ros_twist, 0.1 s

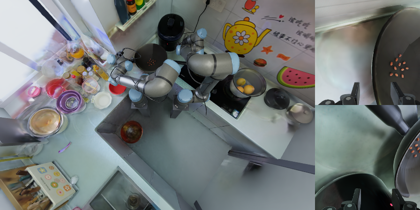R 517 -153 147, 23 52 -82, -40 82 41, 48. L 340 276 122, 46 -33 -83, 42 -74 52, 47. Camera -344 -14 1161, 25 3 -97, 4 -100 -2

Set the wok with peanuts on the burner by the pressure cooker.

right_twist: {linear: {x: -0.088, y: 0.151, z: -0.062}, angular: {x: 0.07, y: -0.03, z: 0.18}}
right_gripper: {position: 0.048}
left_twist: {linear: {x: 0.000, y: 0.000, z: 0.000}, angular: {x: 0.00, y: 0.00, z: 0.00}}
left_gripper: {position: 0.048}
